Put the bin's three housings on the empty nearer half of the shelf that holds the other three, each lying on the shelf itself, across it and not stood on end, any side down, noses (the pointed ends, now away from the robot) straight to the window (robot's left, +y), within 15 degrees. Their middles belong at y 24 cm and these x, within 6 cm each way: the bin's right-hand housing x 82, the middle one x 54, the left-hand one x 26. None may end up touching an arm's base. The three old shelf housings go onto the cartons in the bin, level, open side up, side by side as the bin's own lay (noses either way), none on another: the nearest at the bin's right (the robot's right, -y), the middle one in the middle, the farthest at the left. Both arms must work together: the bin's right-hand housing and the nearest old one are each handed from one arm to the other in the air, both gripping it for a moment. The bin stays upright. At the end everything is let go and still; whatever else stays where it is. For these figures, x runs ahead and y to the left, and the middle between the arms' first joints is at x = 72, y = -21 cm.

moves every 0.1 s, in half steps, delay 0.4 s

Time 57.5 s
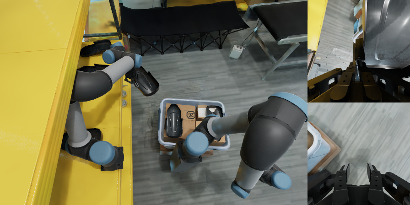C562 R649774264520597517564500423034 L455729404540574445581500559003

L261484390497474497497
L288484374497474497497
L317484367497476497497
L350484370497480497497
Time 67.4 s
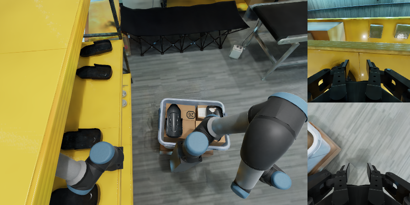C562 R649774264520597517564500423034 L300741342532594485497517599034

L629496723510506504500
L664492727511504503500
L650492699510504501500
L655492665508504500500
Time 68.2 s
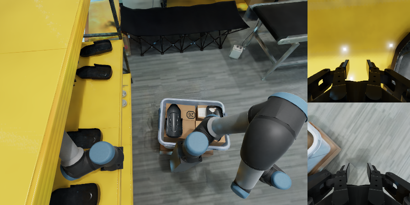C562 R649774264520597517564500423034 L338740422525597495502505600034

L516498513
hold
hold
hold
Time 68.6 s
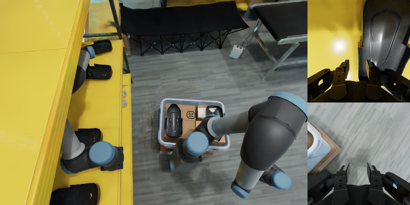C562 R649774264520597517564500423034 L365739445526597498505501600034

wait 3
L508510497500500494500
L514518494500500492500
L518526493501500487500
L515528493500500489500
L513532493498500487500
L510534493498500487500
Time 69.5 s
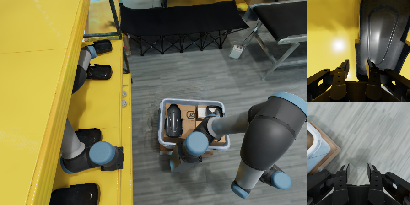C562 R649774264520597517564500423034 L367739446527596498505500600034

L507536493500500486500
L507534493500498486500
L506534494498498490500
L503536494
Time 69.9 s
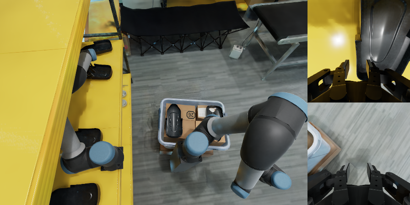C562 R649774264520597517564500423034 L370744445535594499505500600034

L500538494
L500538494
L500524494500500500485
L499514496500500500485
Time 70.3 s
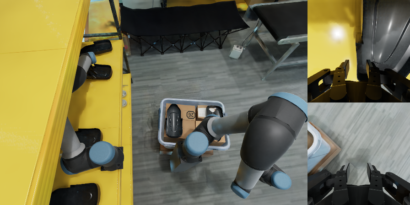C562 R649774264520597517564500423034 L371749445541591499504500600034

L499504496500500500479
L500502497500500500492
L500500497500500500481
L500500497500500500487
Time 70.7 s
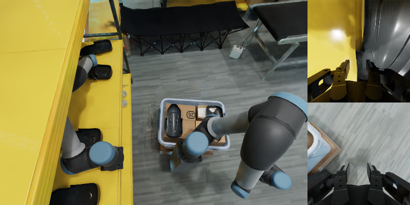C562 R649774264520597517564500423034 L371754444542591499504500600026

L500490497500500500488
L500480497
L503464497
L506452500
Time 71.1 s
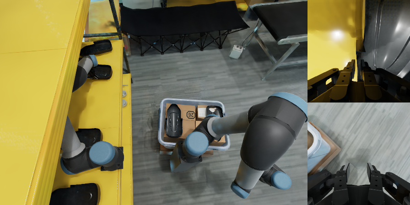C562 R649774264520597517564500423034 L371754444542591499504500600007

L517428500500506500496
L527410498500512500496
L540394497501524499496
L547390495503532500496
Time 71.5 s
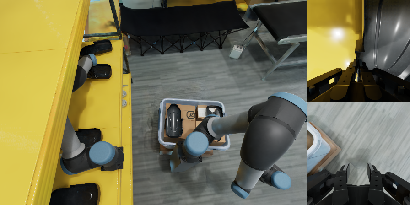C562 R649774264520597517564500423034 L372751443542591498504500600003

L555390495503538500496
L558392492501538501496
L562394491503538500496
L562394491503538500496
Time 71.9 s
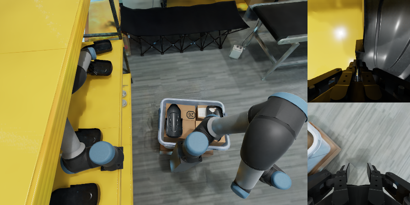C562 R649774264520597517564500423034 L377737442542591494513501599003

L565396491501540499496
L565396491500540500496
L545432494501526501496
L521466498503510500496
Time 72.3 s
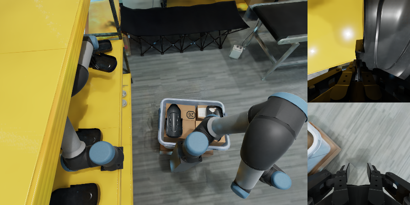C562 R649774264520597517564500423034 L387719440540591485536500593003

L501492501
L501492501
L500494500
L500494500
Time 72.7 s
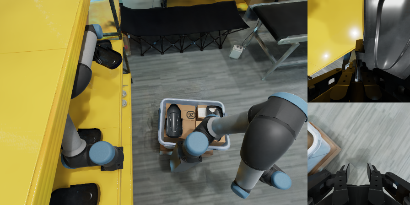C562 R649774264520597517564500423034 L396705439536590477554500584003

L500496500
hold
hold
hold
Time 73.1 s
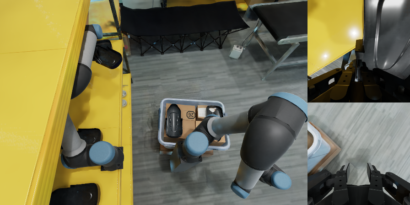C562 R649774264520597517564500423034 L397704439536590477553500585003

L511506506500502500496
L547524515500508500496
L601552528500516500496
L659584538499526501496
L710612534497532500496
L756636518497538500496
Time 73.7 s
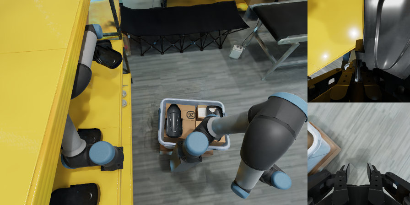C562 R649774264520597517564500423034 L398704439536590477554499584003

L677598502499526499496
L698608483497530500496
L731628457497536500496
L709614458497532500497
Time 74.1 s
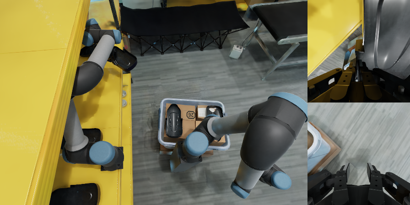C562 R649774264520597517564500423034 L427718446532591472567499574003

L711618429497532500497
L731632392497536500497
L707620400496534501497
L691616376496534501497
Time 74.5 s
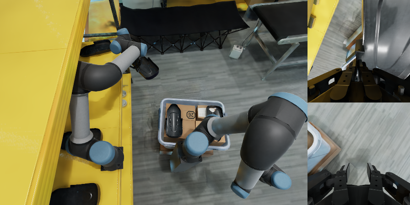C562 R649774264520597517564500423034 L467738442526590466581499559003

L693626345496538501497
L669612358497532500497
L642606348497532500497
L631608329497532500497
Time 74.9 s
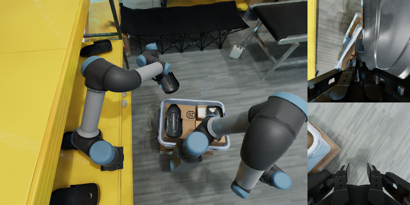C562 R649774264520597517564500423034 L503758427518590461591499541003

L615596344497530503497
L589584352497526503497
L575580352497526503497
L585598315497530500497
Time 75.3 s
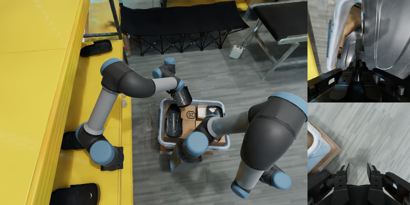C562 R649774264520597517564500423034 L532776402510590457598499521003

L552574358499522501497
L526548411499514501497
L507526459499506504497
L497512486
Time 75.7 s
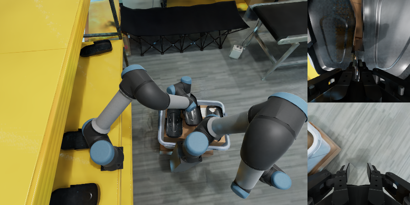C562 R649774264520597517564500423034 L552792373502589455600500502003

L494510494
L496508496
L494508497
L496506499
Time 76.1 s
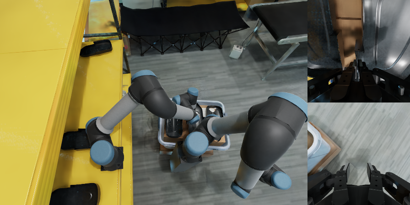C562 R649774264520597517564500423034 L557798358498589455600500494003

L497506497
L499504499
hold
hold
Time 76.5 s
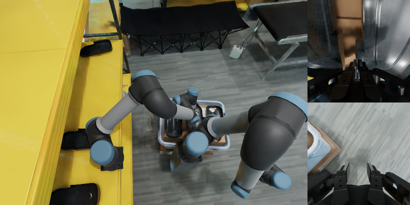C562 R649774264520597517564500423034 L557799358497589455600500494003

hold
L500510500
L500520500
L500528500
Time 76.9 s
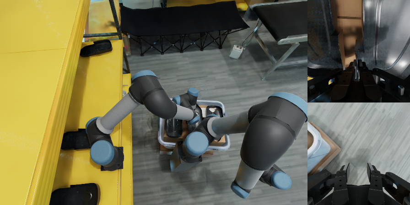C562 R649774264520597517564500423034 L557800358497589455600501494003

L501528501
L501528501500500497497
L501528501
L501522501
L501516501
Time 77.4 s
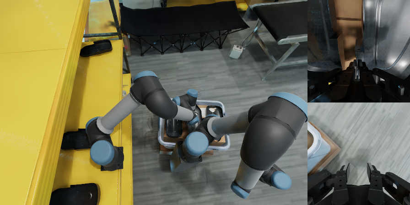C562 R649774264520597517564500423034 L556803357496589454600501494003

L501506501
L503502503
L503500503501500499531
L503498503500500500531
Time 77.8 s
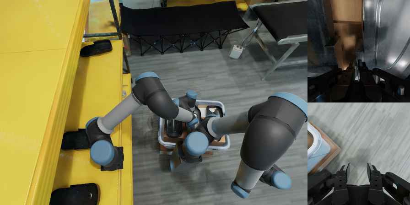C562 R649774264520597517564500423034 L556808357497589454600500494003

L501490501500500500531
L500480500500500500519
L500458500501500499507
L501438501
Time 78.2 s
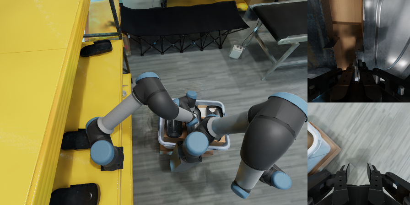C562 R649774264520597517564500423034 L557809357497589455600500494009

L501414501
L501404501
L499432501
L500468500
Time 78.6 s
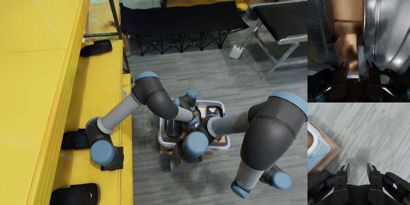C562 R649774264520597517564500423034 L556804357497589454600500494034

hold
hold
hold
hold
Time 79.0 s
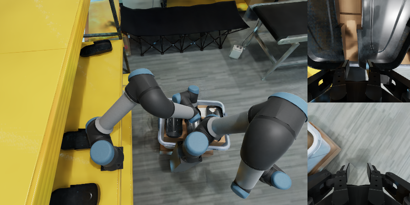C562 R649774264520597517564500423034 L557791358498589455600500495034

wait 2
L482502507
L434508522507500498500
L370514536516500498500
L321514540523500497500
L304512535524498498500
L321506526521498498500
L374502514514498500500
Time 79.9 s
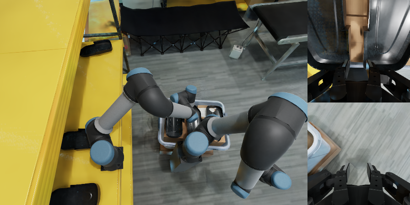C562 R649774264520597517564500423034 L550792359498590457600500494034

L441498506507500498500
L486498503
hold
hold
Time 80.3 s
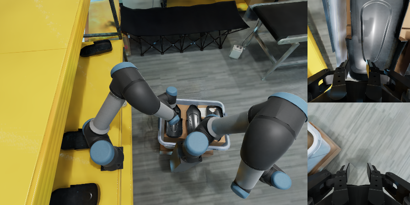C562 R649774264520597517564500423034 L517794365499595469600500495034

hold
L501510496493500502500
L501520490486500500500
L500528486480500500500
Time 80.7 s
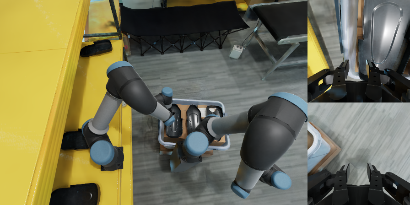C562 R649774264520597517564500423034 L513794365499596471600499495034

L498530487480500500500
L498530490479500502500
L500532492479500502500
L501532493479500502500
L500534494480500500500
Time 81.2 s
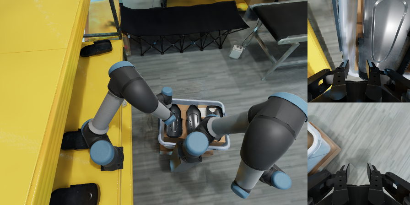C562 R649774264520597517564500423034 L513797363499593463600499495034

L499534496486500500500
L499534496492500500500
L500534497
L501536499
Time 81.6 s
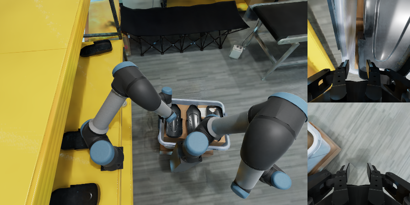C562 R649774264520597517564500423034 L513802362498588452600499495034

L500524500500500500485
L500514500500500500485
L500504500500500500478
L500504500499500501492
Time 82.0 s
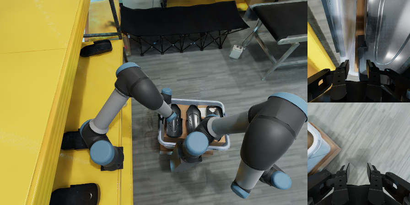C562 R649774264520597517564500423034 L513807361498585448600499495034

L500502500499500501481
L500502500500500500488
L500492500500500500489
L500482500
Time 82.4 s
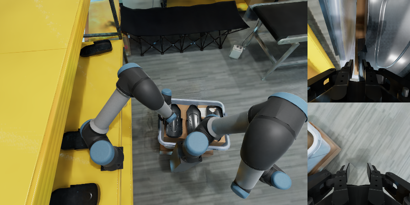C562 R649774264520597517564500423034 L513809361498585448600499495015

L497462503
L496450504
L486424511
L479406519
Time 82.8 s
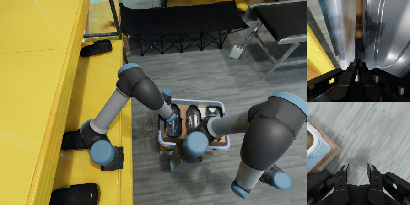C562 R649774264520597517564500423034 L512809361498585448600499495003

L466390529500494500497
L462388533500488500497
L455390537500482500497
L455390540501480501497
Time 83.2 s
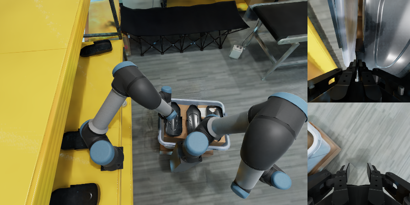C562 R649774264520597517564500423034 L511799363498585448600500495003

L451394542501480501497
L450394543501480501497
L445398545503480500497
L447396549503480500497
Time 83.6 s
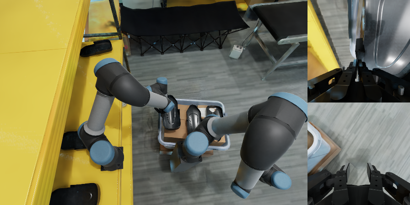C562 R649774264520597517564500423034 L504780369502585448600500502003

L445398550503480500497
L445398550500480500497
L444400552501480501497
L443400553501480501497
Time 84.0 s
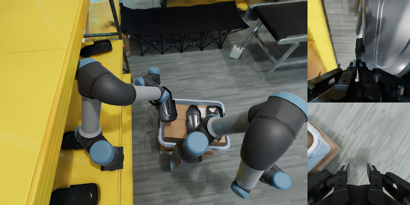C562 R649774264520597517564500423034 L495762376508586449599500515003

L441400554503480500497
L441402554503480500497
L464436534501488499497
L485468516
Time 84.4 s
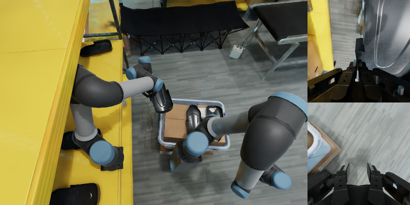C562 R649774264520597517564500423034 L485745385513586451596501527003

L500494500
L499496501
L499496501
L500496500
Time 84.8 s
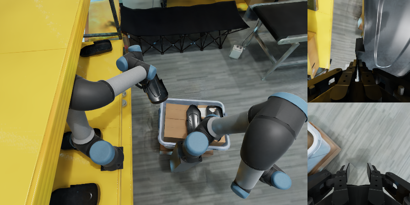C562 R649774264520597517564500423034 L476731393518587453593500536003

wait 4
L493498504
L472498514501496501497
L438498532501492501497
L400498545501488501497
L363498554503486500497
L331498553504484501497
L301498549503482503497
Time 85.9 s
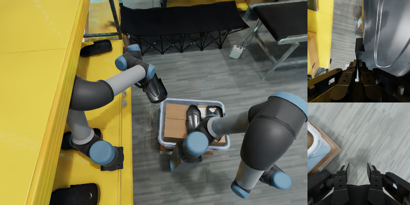C562 R649774264520597517564500423034 L474730394518587454593500537003

L274496537503480503497
L251496520501476501497
L234494495501476501497
L225494467500474503497
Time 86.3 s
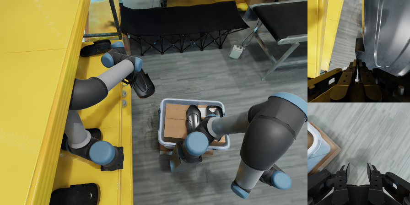C562 R649774264520597517564500423034 L449729403522588457589500546003

L223492437500476503497
L227492407499474501497
L237490380497476500497
L253488355497474500497
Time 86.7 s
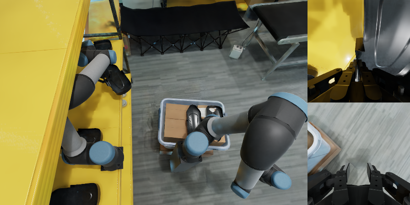C562 R649774264520597517564500423034 L404727406527589462582500558003

L276488335497476497497
L303488321497478497497
L331490315497480497497
L361490319497480497497
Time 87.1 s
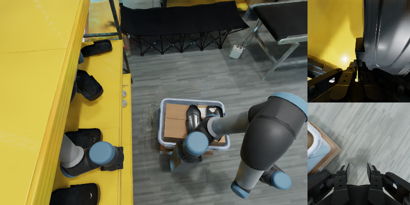C562 R649774264520597517564500423034 L356725389532589467571501570003

L388490329499482496497
L412492347499486496497
L436494371499488496497
L456498402499492496497
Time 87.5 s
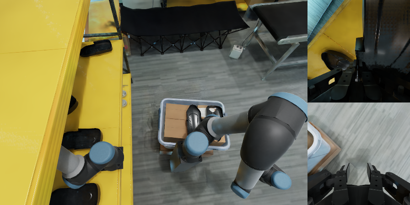C562 R649774264520597517564500423034 L321722357537588470561501579003

L475500439499494499497
L488502472
L497504492
L500504497
